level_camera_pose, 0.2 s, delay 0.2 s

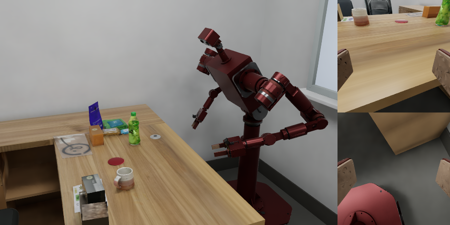R 191 934 2259, -51 84 -19, -2 20 98, 74. L 241 760 1510, -98 21 -2, -2 0 100, 74. Base. Camera 849, 0 34 94, 100 0 0
R548734815449584481498520598074 L560690628402521498498500600074 B500500500

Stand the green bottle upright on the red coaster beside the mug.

B518494500
